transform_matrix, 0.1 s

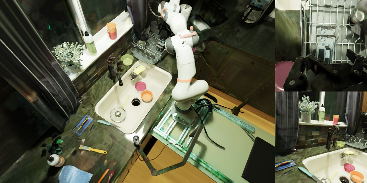R -478 -512 164, 28 -3 -96, -1 -100 3, 88. Camera 652 64 1182, -41 -32 -85, -62 79 0
matrix: 0.961 -0.008 0.276 -0.478 -0.001 -1.000 -0.027 -0.512 0.276 0.026 -0.961 0.164; gripper: 0.088

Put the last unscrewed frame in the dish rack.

matrix: 0.967 0.000 0.257 -0.461 0.000 -1.000 0.000 -0.505 0.257 0.000 -0.967 0.202
